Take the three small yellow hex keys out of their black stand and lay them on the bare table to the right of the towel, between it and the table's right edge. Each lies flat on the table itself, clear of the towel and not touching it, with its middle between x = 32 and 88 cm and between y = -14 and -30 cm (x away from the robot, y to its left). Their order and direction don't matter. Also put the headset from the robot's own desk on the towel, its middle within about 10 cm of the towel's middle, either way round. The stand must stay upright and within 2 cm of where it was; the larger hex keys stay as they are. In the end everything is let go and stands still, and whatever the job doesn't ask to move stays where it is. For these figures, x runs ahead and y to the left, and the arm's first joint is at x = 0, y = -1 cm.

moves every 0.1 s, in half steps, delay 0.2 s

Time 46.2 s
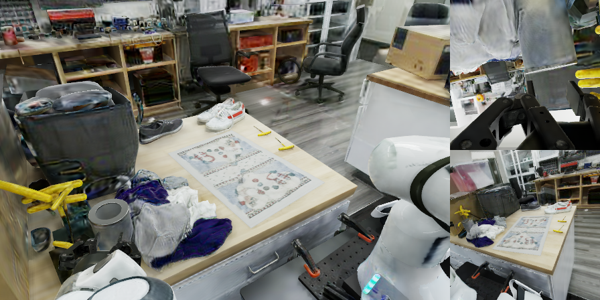C532 R438621353478534591403482483041e566564276

R403534443521476481500e437540532
R423526456518482486500e448532527
R446512469515488492500
R463500477513490496500
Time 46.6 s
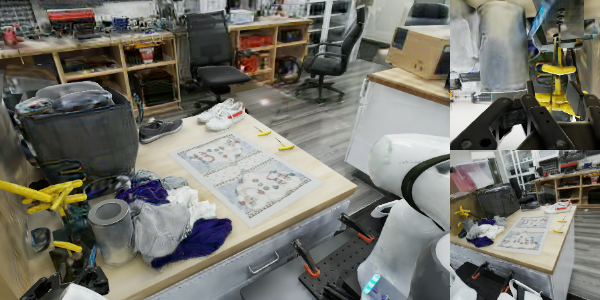C532 R424629343470534589405495469041e557568279

R474492482514492498500
R480492485514494498500
R482492486514494498500
R481494487512494498500
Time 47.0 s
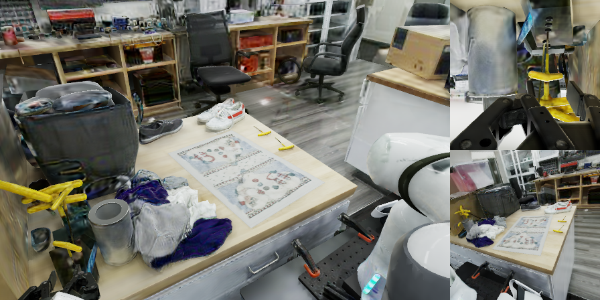C532 R420631341468534589406498467041e554569281

R483496490510494499500
R488498496508496501500
R492498499
R496496501
